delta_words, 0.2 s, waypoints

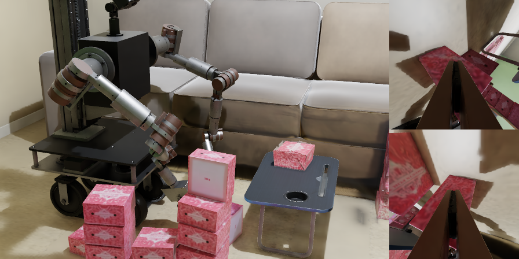R -12 1033 1824, 52 84 15, -74 36 57, 0. L 113 1031 1992, 21 68 -70, 60 -66 -46, 0. Camera 1142, 0 34 94, 100 0 0

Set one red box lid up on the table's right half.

R down 6 away 1 tipaway 0 L left 2 down 6 near 1 tipaway 0
